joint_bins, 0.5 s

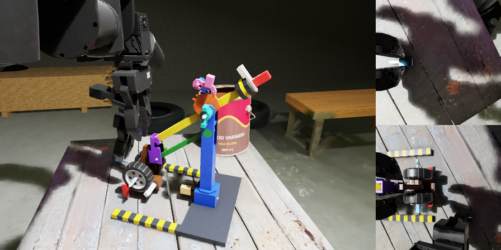R joints 90 -161 -85 -103 7 23 85, 418 28 166, 7 -2 -100, 48 88 2, 23. L joints 80 155 47 -80 -33 -59 -33, 354 181 14, -23 11 -97, 49 87 -2, 13. Camera 424 -588 467, 16 90 -41, 99 -17 0

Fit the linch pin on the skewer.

128 128 128 128 128 128 128 67 104 120 127 113 149 118 114 0
